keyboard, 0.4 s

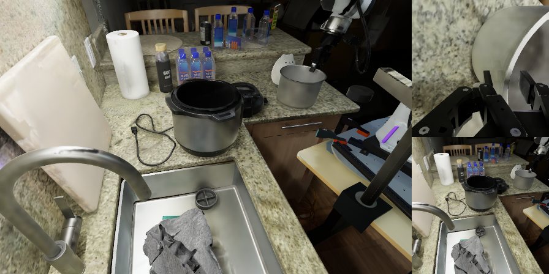R 500 426 992, -28 93 -23, -71 -36 -61, 35. Camera 555, 0 64 77, 100 1 0

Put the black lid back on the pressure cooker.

> d7 r67 w6 i5 q5 l5 z25
